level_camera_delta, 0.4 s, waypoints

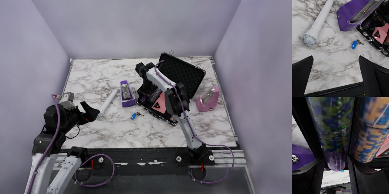R -25 867 496, -3 100 -5, 82 -1 -57, 40. L -289 689 316, 27 50 83, 89 -45 -2, 84. Camera 905, -1 86 50, 100 2 0

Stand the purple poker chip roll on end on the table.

R500500501500500500498 L500500500
